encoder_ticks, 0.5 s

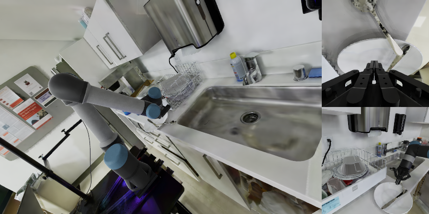R joints -187 -82 138 -139 -54 77, 380 237 215, -4 60 -80, -100 -8 0, 1. Camera 61 -732 751, 33 84 -43, 66 -53 -54
-75,1120,3620,471,1433,2919,1

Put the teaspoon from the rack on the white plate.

-68,1102,3547,603,1293,2714,24
